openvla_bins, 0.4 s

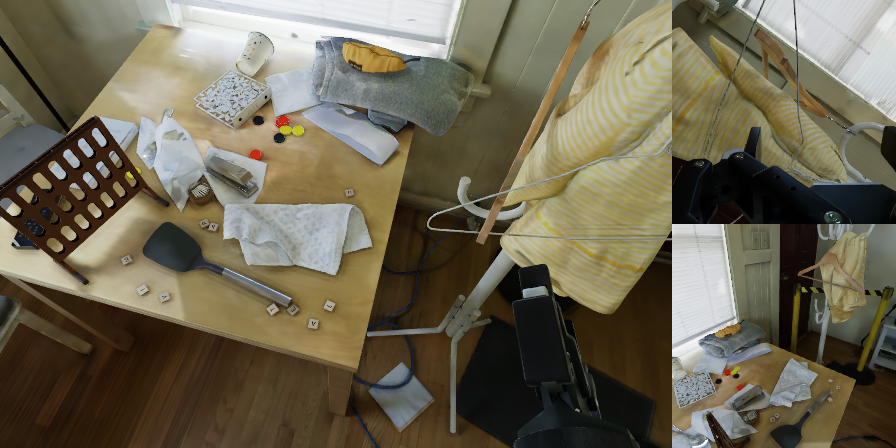R 185 63 378, 16 -74 65, -53 -62 -58, 88. Camera 868, 1 -52 -85

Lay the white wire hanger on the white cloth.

128 128 127 127 129 128 255
